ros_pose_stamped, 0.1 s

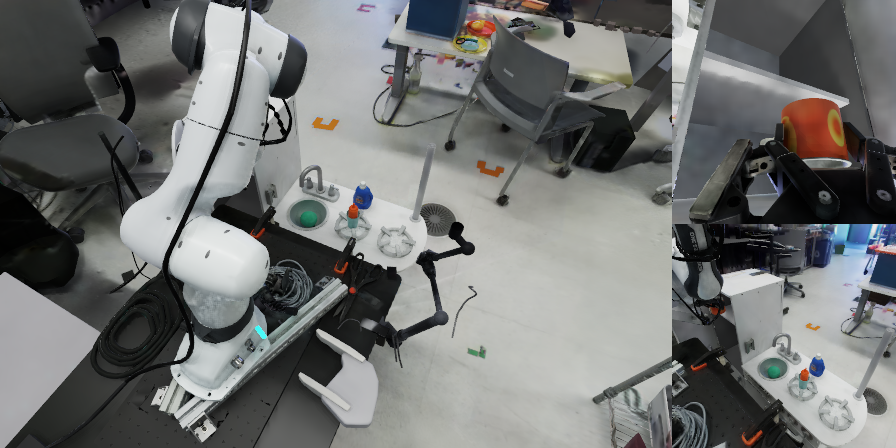R 458 418 300, 60 42 -67, -57 82 1, 62. Camera -208 -369 1154, 55 29 -78, 47 -88 0
pose: {position: {x: 0.4576, y: 0.4176, z: 0.3001}, orientation: {x: -0.269, y: 0.874, z: 0.124, w: 0.384}}
gripper: {position: 0.0624}

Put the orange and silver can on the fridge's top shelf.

pose: {position: {x: 0.4834, y: 0.4439, z: 0.2745}, orientation: {x: -0.281, y: 0.876, z: 0.119, w: 0.374}}
gripper: {position: 0.0224}
